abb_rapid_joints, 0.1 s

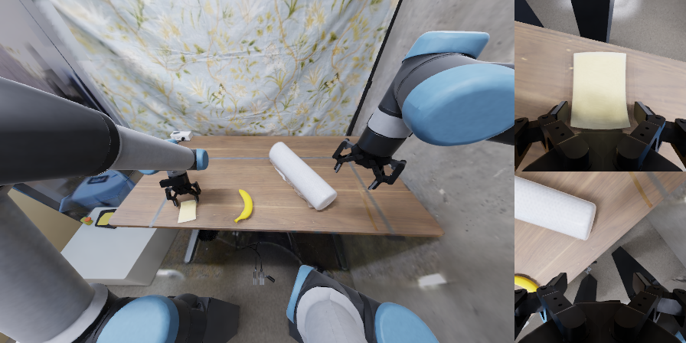R joints -204 -117 116 -88 -90 19, 323 -247 310, 0 1 -100, -68 -73 -1, 85. L joints -178 -70 115 -111 -95 169, 407 374 24, -41 -10 -90, -24 97 0, 85. Camera 37 15 630, 69 3 -72, 3 -100 -2
T_ROB_R: MoveAbsJ [-204.4,-117.5,116.3,-88.3,-89.6,18.6], vmax, fine, tool0;
T_ROB_R: g_MoveTo 84.9;
T_ROB_L: MoveAbsJ [-178.4,-69.5,115.3,-111.1,-95.1,169.1], vmax, fine, tool0;
T_ROB_L: g_MoveTo 85.0;

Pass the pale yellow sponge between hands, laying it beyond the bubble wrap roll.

T_ROB_L: MoveAbsJ [-178.7,-69.4,116.0,-111.9,-95.2,168.9], vmax, fine, tool0;
